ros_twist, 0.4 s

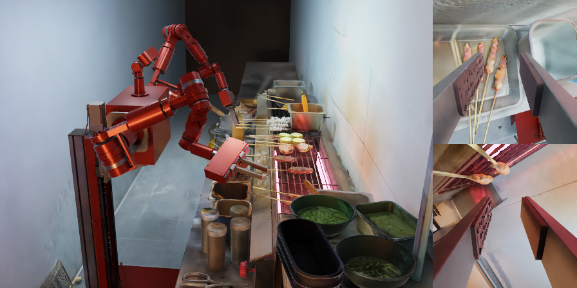R 475 -313 298, 89 -43 -13, 44 78 44, 27. L 341 541 193, 37 -32 -87, -13 -95 30, 33. Camera 477 -1712 904, -10 93 -34, 99 11 0

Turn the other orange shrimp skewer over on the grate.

right_twist: {linear: {x: 0.030, y: 0.001, z: 0.027}, angular: {x: 1.15, y: -0.12, z: -0.29}}
right_gripper: {position: 0.027}
left_twist: {linear: {x: 0.000, y: 0.000, z: 0.000}, angular: {x: 0.00, y: 0.00, z: 0.00}}
left_gripper: {position: 0.032}
